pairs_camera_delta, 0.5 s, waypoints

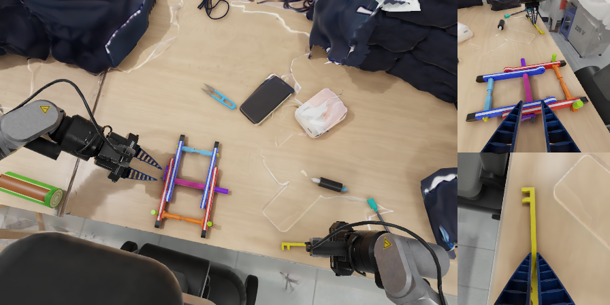R 246 245 862, -34 20 92, 3 -97 22, 6. L -189 51 832, 80 43 41, -37 90 -22, 26. Camera 911, 0 -22 -98

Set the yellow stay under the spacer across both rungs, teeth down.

R: position x=-1 y=-11 z=-44 rotation rx=+0.1 ry=-0.1 rz=-0.1 grip=-6 | L: position x=+0 y=+0 z=+0 rotation rx=+0.0 ry=-0.1 rz=+0.0 grip=+1
